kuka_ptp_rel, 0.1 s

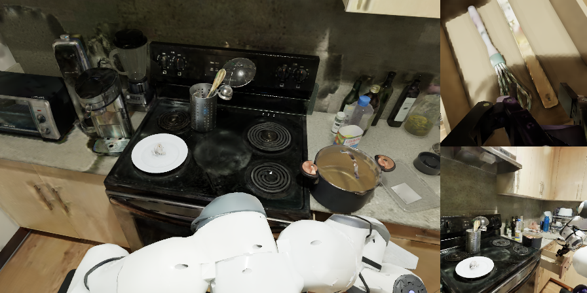R joints -85 43 16 -100 39 153 101, 295 -658 -23, 52 -11 -85, -44 -88 -16, 50. Camera -139 -258 877, 72 9 -69, 13 -99 1

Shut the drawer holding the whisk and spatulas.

PTP_REL {A1 -3.46, A2 -0.49, A3 2.27, A4 -1.21, A5 5.05, A6 -0.51, A7 -1.31}
GRIP(43.5)
